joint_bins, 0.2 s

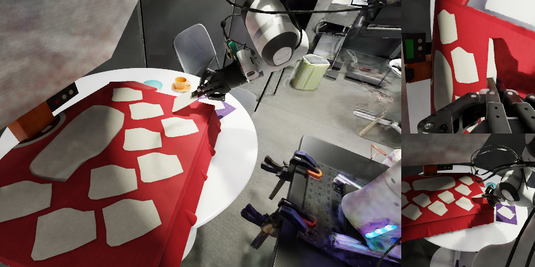R joints -41 14 27 -136 109 147 124, 586 -65 162, 71 40 -57, -50 -28 -82, 2. Camera 327 446 526, 29 -67 -69, -87 -48 10

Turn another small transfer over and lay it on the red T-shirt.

128 128 128 128 128 128 128 0
